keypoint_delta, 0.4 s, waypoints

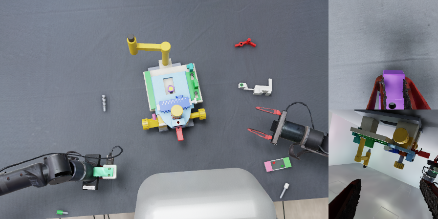R 293 890 207, -90 20 38, -31 30 -90, 63. L -207 992 47, 33 94 1, -3 2 -100, 21. Camera 1035, 0 97 26, 100 0 0

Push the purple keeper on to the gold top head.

R500500500502498504499501496 L500497501501501519499502477
